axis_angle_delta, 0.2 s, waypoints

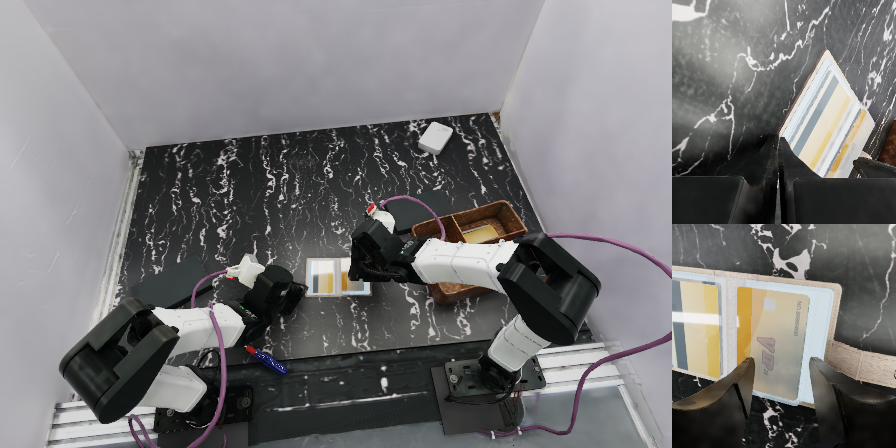R 260 -55 35, 52 27 -81, 1 -95 -30, 42. L 244 91 16, 70 -26 -67, 44 -58 69, 0. Camera -143 26 891, 54 -4 -84, -10 -99 -2

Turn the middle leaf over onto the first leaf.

right position: 0.6 0.2 -0.2; rotation: -0.33 0.00 -0.94 1.1; gripper: 4.4
left position: -0.3 0.2 -0.9; rotation: 0.75 0.55 0.36 1.8
